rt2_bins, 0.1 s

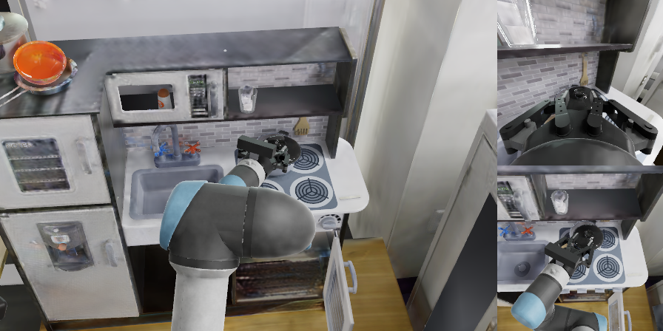R 792 -93 372, 84 -45 -30, -47 -88 0, 46. Camera -264 58 1354, 71 -6 -70, -7 -100 1

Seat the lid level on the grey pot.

0 138 123 125 128 128 128 117
